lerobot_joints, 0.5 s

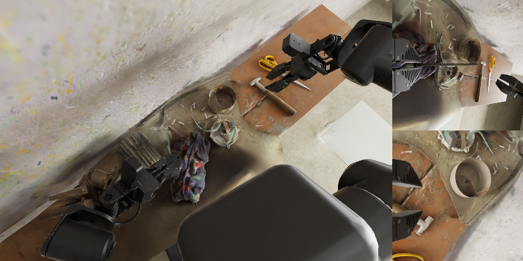R joints -129 -109 135 -124 -37 50 46, 368 -409 134, 28 32 -91, 75 -66 0, 40. L joints 12 49 -12 -147 33 54 -29, 275 30 148, 22 -77 -60, -92 -36 13, 8. Camera 145 28 839, 26 -14 -95, -48 -88 0
{"right_j1.pos": -128.7, "right_j2.pos": -108.8, "right_j3.pos": 135.1, "right_j4.pos": -124.0, "right_j5.pos": -36.7, "right_j6.pos": 50.2, "right_j7.pos": 46.1, "right_grip.pos": 37, "left_j1.pos": 11.6, "left_j2.pos": 49.1, "left_j3.pos": -12.1, "left_j4.pos": -147.1, "left_j5.pos": 32.7, "left_j6.pos": 53.6, "left_j7.pos": -29.0, "left_grip.pos": 7}

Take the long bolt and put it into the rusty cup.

{"right_j1.pos": -128.7, "right_j2.pos": -108.8, "right_j3.pos": 135.1, "right_j4.pos": -124.0, "right_j5.pos": -36.7, "right_j6.pos": 50.2, "right_j7.pos": 46.1, "right_grip.pos": 37, "left_j1.pos": -0.2, "left_j2.pos": 51.6, "left_j3.pos": -23.3, "left_j4.pos": -145.5, "left_j5.pos": 24.6, "left_j6.pos": 54.6, "left_j7.pos": -32.8, "left_grip.pos": 0}
